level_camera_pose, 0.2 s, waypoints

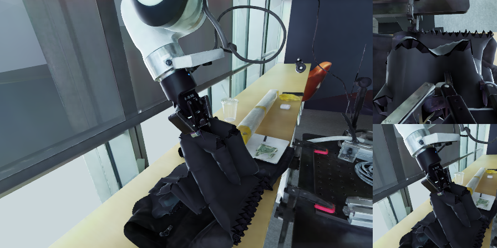R 28 211 382, 39 88 -26, -55 0 -83, 31. Camera 444, -4 41 91, 100 9 0
R507553346539588474445500417031

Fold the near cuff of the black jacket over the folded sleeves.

R504555348541587473445500417000
